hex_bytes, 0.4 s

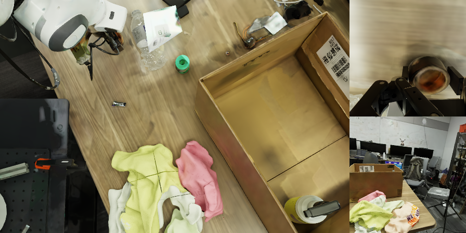R -184 1070 519, 15 98 9, -51 0 86, 54. Camera 1089, 0 97 25, 100 0 0

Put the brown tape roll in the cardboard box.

8008007DD800800800D49
